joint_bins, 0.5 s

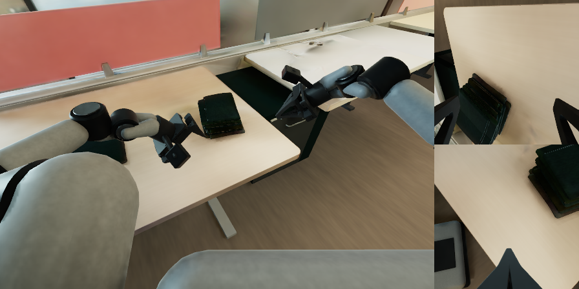R joints -25 50 -13 -122 15 43 -69, 538 -114 201, 16 69 -71, 98 -22 1, 0. L joints -8 76 -7 -129 -23 -36 -48, 462 146 153, 27 -57 -78, -34 70 -63, 89. Torso joints 559. Base. Camera 65 62 546, 71 2 -70, 1 -100 -2

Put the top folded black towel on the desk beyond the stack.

128 128 128 128 128 128 128 0 128 128 128 128 128 128 128 252 128 142 143 123
